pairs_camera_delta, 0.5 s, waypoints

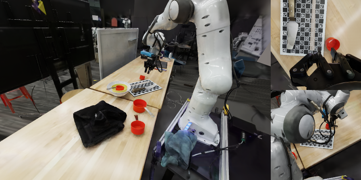R 112 -173 1031, -29 90 33, -56 -44 70, 37. Camera 474, 8 -85 -52

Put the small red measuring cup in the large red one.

position x=-10 y=+1 z=+11 rotation rx=+0.6 ry=-0.7 rz=+0.0 grip=-1
